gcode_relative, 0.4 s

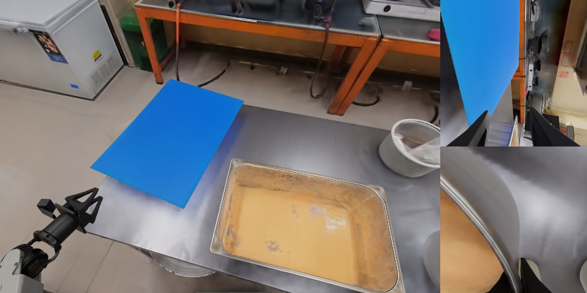R 325 -607 220, 1 2 -100, 97 24 1, 7. L 415 435 214, 89 -38 -26, 24 -11 96, 38. Base. Head 0 55. Camera 161 59 832, 57 0 -82, 0 -100 -1

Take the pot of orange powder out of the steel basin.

T1 G91 G1 X-1.7 Y7.9 Z-88.2 A0.8 B0.2 C0.3 S0.0
T2 G91 G1 X-0.2 Y-0.3 Z-0.1 A0.0 B0.0 C0.0 S39.8
